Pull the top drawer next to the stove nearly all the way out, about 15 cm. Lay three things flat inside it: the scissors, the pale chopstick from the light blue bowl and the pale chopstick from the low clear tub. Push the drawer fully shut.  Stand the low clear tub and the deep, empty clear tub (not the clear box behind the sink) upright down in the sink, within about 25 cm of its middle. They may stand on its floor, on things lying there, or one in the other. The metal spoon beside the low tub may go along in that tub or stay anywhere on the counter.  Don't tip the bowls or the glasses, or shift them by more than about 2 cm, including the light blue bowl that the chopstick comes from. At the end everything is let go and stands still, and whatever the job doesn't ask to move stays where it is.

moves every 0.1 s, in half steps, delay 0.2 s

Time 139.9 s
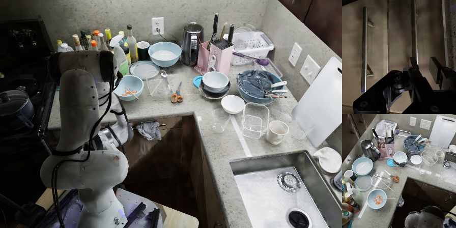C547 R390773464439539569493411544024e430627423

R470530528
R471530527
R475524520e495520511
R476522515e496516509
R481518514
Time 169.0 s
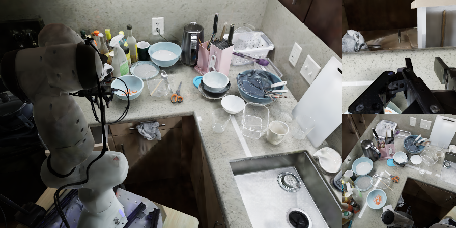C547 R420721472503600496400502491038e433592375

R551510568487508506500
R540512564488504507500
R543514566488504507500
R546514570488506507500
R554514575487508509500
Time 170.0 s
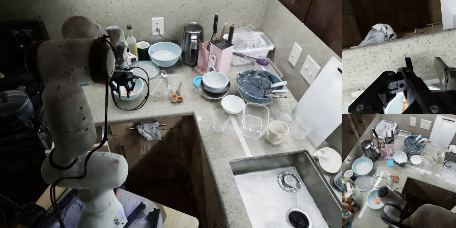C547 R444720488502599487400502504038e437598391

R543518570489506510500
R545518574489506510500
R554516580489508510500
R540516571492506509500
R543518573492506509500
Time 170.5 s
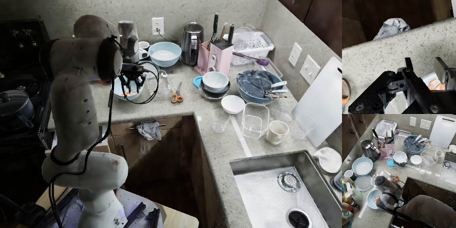C547 R455720496501598481401503511038e440604400

R544520576491506511500
R549518579491506511500
R541520574492504509500
R536522570494504510500
R527522565494502510500
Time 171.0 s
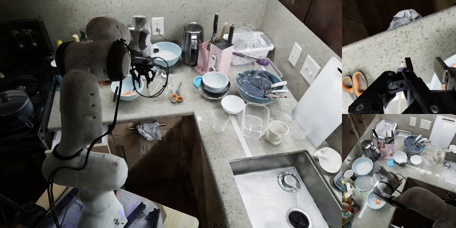C547 R467719505499597476402503518038e445612410

R520520561494502510500
R517518556496500509500
R511520550496500509500
R505520544498500511500
R503520540498498511500
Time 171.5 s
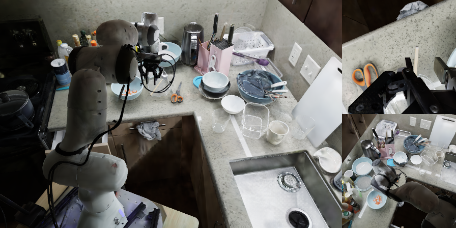C547 R476720512497596473403504522038e448621418

R501518539499498509500
R501518536499498509500
R499518535499498509500
R496518533499498509500
R492520528499498509500
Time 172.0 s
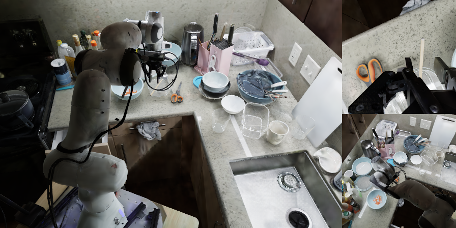C547 R479720515497596471403504524038e450626422

R487520525501498510500
R486520522501498510500
R484518521501496510500
R484516518501496510500
R488514519502496508500
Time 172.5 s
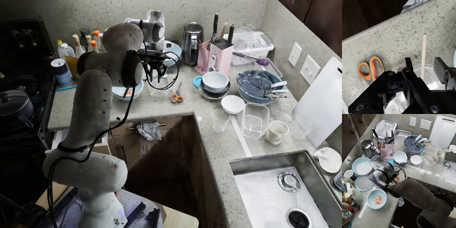C547 R480720517496595470403504525038e451629423

R493510515
R498502511
R500496504
R500494500
R498494499
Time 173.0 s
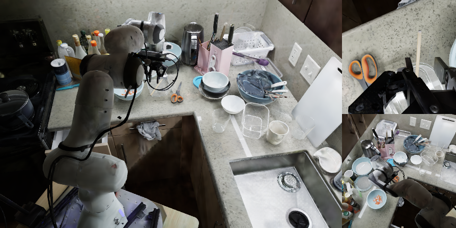C547 R478723519493595471403500523038e452632425

R499496497
R498498496
R498498496
R498500496
R498500496
R498500496
R498500496
R498500496
R498500496
R492526490
R486550484
R485570483501502498500
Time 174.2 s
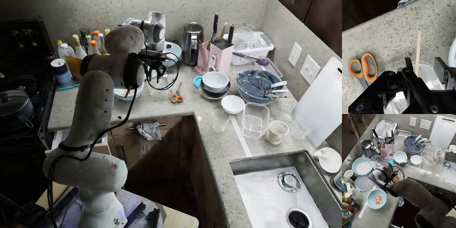C547 R478723519493595471403499523038e452633425

R486576481
R490568482
R491558485
R495540490
R496526495
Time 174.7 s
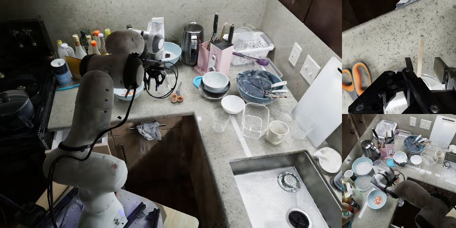C547 R476735515492595470403499523038e451632425

R498514499
R497508501
R498504503504502498463
R498500503502502497463
R498500506502502497466
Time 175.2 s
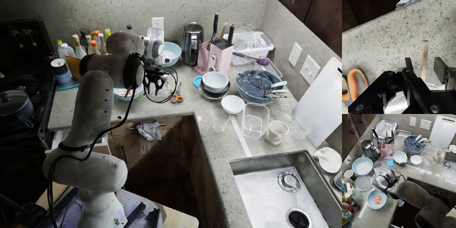C547 R476740513492595469403499523036e451632425

R498498506504502498475
R498498506504502498486
R500500504502502497495
R499500502502502497495
R500500500501502498495
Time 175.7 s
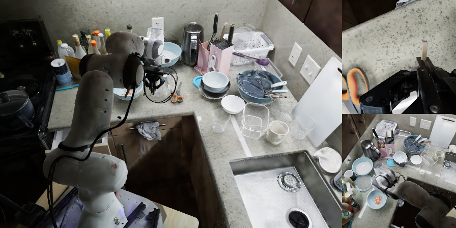C547 R475740514492595470403499523006e451632425

hold
hold
hold
hold
R498466489
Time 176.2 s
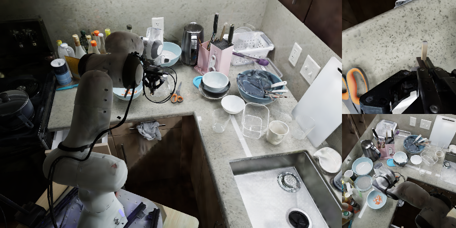C547 R475740514492595471403499523006e451631425

R493430477
R487392465
R480364454
R472352447
R470354443
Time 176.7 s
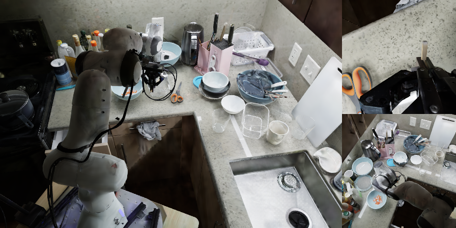C547 R475731513493596472403500524006e450626422

R477400454
R488448466
R498486477
R503508485494500498495
R504510491494500498495
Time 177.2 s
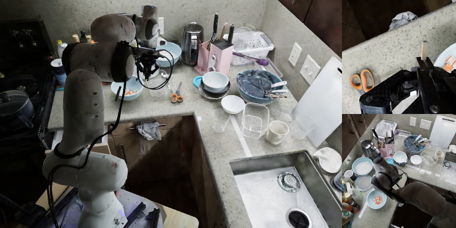C547 R470709507492596473403498524006e447614412

R504506498
R503500502
R504498505
R503498507
R502498508
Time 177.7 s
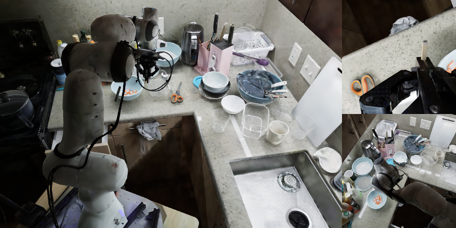C547 R470711504492595471403499524006e447613411

R502498508
R501500506
hold
hold
hold
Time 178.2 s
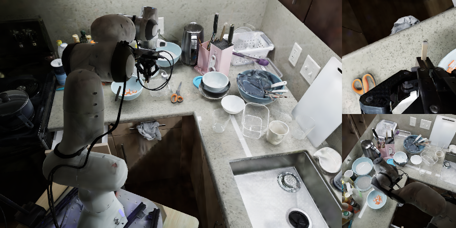C547 R471710505493595471403500524006e447613412

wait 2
R490498472500494500495
R479500444500490500495
R469500423500486500495
R462496404500482500495
R460494396502480501495
R458494388503478502495
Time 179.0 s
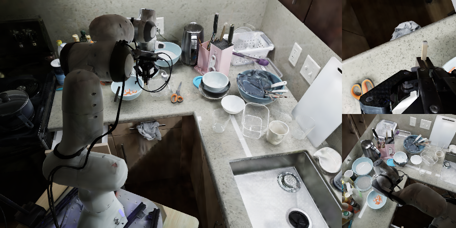C547 R468712499495594468402501521006e445611409

R468496408505482503495
R469496404505482503495
R468498401505480503495
R465500392505478503495
R469500411506482502495
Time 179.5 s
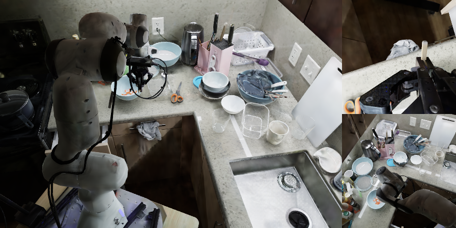C547 R463711486497594466401502513006e443603399

R467500407506482502495
R466500405505480503495
R464502394505478503495
R471502412507482504495
R468502408507480504495
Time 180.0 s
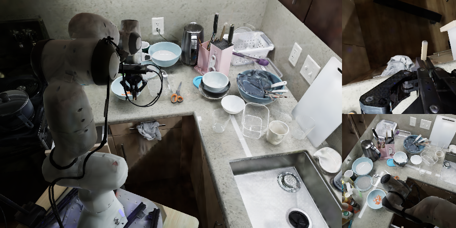C547 R457711472500593464400502505006e440597388

R466504405507480504495
R463506395505478503495
R470506414506482502495
R462508414506482502495
R456512413505482503495
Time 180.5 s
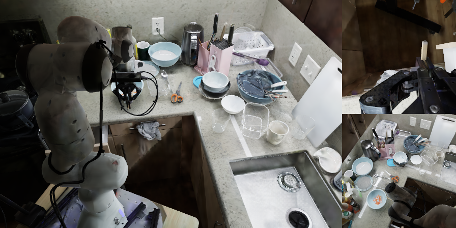C547 R452711458502593463400501496006e438593376

R449516405505482503495
R459516424505486503495
R455520426505488503495
R447526428505490503495
R435532423503490502495
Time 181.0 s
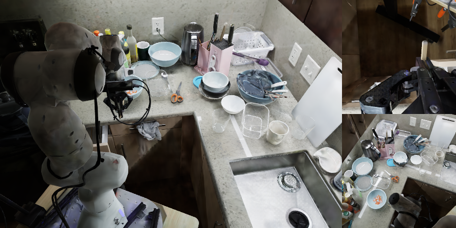C547 R444712445505592462401501489006e436590366

R443528437503494502495
R436530440
R431534444502500504495
R421542442
R436536452
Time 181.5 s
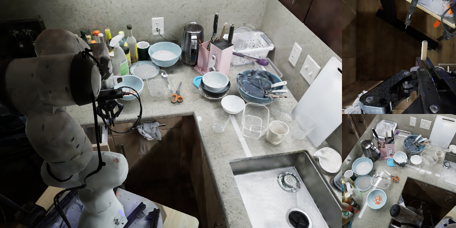C547 R435716436509591461402502483006e435590360

R434538451500502504495
R431540451
R422546448500504504495
R437540457
R435544456498504503495
